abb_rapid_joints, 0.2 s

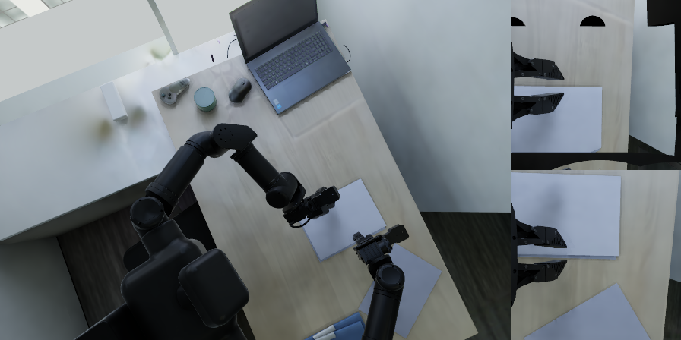R joints -83 -47 94 -79 -150 44 -62, 507 -242 63, 9 -2 -100, -10 -99 1, 26. L joints 105 154 82 -101 120 6 70, 512 -33 66, 56 -6 -82, -11 -99 0, 27. Camera 254 87 1375, 6 9 -99, 83 -56 0
T_ROB_R: MoveAbsJ [-82.7,-46.5,94.2,-78.7,-150.2,43.8,-61.8], vmax, fine, tool0;
T_ROB_R: g_MoveTo 25.8;
T_ROB_L: MoveAbsJ [105.1,154.4,81.9,-100.8,119.8,6.1,70.2], vmax, fine, tool0;
T_ROB_L: g_MoveTo 26.5;

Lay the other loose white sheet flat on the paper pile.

T_ROB_R: MoveAbsJ [-84.6,-49.9,93.7,-81.4,-146.5,46.4,-60.5], vmax, fine, tool0;
T_ROB_R: g_MoveTo 27.1;
T_ROB_L: MoveAbsJ [104.3,149.4,82.8,-106.2,120.6,5.8,72.1], vmax, fine, tool0;
